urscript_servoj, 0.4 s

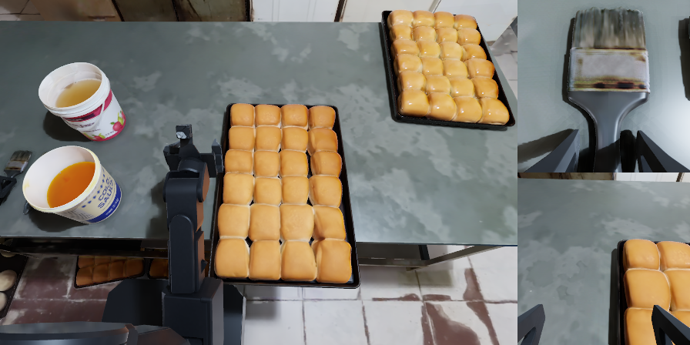R joints -2 6 -3 -120 -8 1 55, 435 -228 201, 92 4 -39, 5 -100 0, 78. L joints -2 -44 -11 91 44 7 -41, 410 406 14, 64 -2 -77, -3 -100 0, 40. Camera 78 -391 754, 45 2 -89, 3 -100 -1
servoj([-0.0284, 0.1131, -0.0462, -2.1010, -0.1430, 0.0204, 0.9566]) # right
rq_move(56) # right
servoj([-0.0352, -0.7621, -0.1975, 1.5842, 0.7653, 0.1220, -0.7089]) # left
rq_move(153) # left

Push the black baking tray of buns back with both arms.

servoj([0.0691, 0.2685, -0.1808, -2.1841, -0.3348, 0.0710, 1.0359]) # right
rq_move(52) # right
servoj([-0.0124, -0.8110, -0.1905, 1.6520, 0.7911, 0.0991, -0.8261]) # left
rq_move(139) # left
